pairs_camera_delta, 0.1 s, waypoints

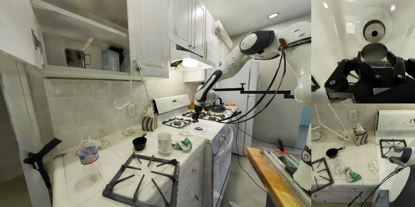R 377 168 966, -10 95 31, -68 16 -72, 65. Camera 376, -3 -99 -15

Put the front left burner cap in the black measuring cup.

position x=-35 y=-55 z=-27 rotation rx=+0.0 ry=-0.2 rz=+0.5 grip=-41
